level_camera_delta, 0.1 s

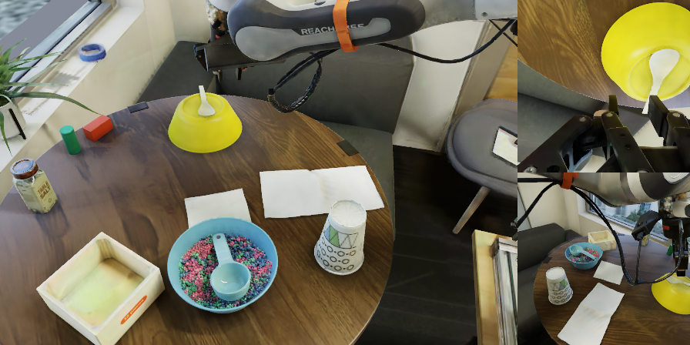R -60 483 772, -9 93 36, -98 -1 -22, 34. Camera 651, 0 71 71, 100 0 0

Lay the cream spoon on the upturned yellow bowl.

R499502501500500500501
